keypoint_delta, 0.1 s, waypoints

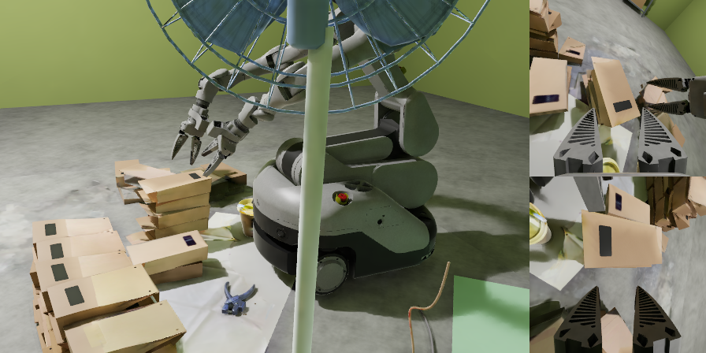R -354 611 1895, -36 91 -20, -81 -41 -42, 82. L -237 585 1750, -62 73 29, -15 -47 87, 101. Camera 936, 0 34 94, 100 0 0

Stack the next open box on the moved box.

R501501501506502504496501502 L499499500502502500501501499
